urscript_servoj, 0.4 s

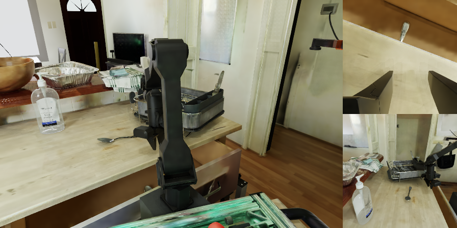R joints -21 104 63 -58 1 138, 252 -99 35, -15 5 -99, -35 93 10, 35. Camera -337 258 451, 75 -54 -39, -58 -81 0
servoj([-0.3709, 1.8151, 1.0940, -1.0049, 0.0116, 2.4023])
rq_move(150)

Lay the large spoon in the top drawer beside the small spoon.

servoj([-0.1947, 2.0795, 1.5064, -1.0555, 0.0076, 1.9877])
rq_move(147)
